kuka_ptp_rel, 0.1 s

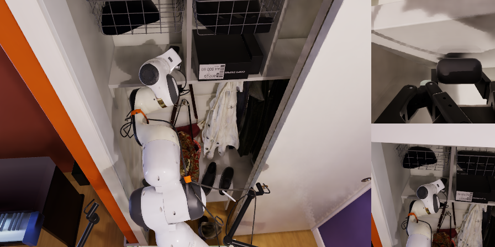R joints -44 -13 45 -102 -12 152 26, 698 52 1022, 85 -15 -50, 19 98 2, 52. Camera -241 8 1720, 64 -2 -77, -3 -100 0

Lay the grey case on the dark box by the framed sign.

PTP_REL {A1 4.12, A2 -3.79, A3 -4.24, A4 -3.05, A5 2.70, A6 -1.15, A7 -2.91}
GRIP(12.0)
